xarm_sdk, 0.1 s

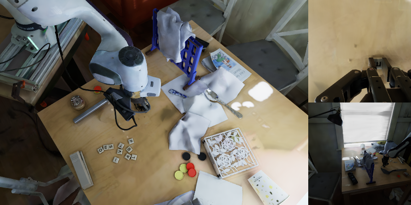R 555 -204 14, 0 1 -100, -85 52 0, 18. Camera 727 -548 820, -13 43 -89, 96 29 0
arm.set_servo_cartesian([555.2, -203.8, 13.7, 179.9, 0.3, -121.5])
arm.set_gripper_position(169)

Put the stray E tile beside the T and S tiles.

arm.set_servo_cartesian([554.4, -204.5, 41.7, 179.9, 0.2, -121.4])
arm.set_gripper_position(4)
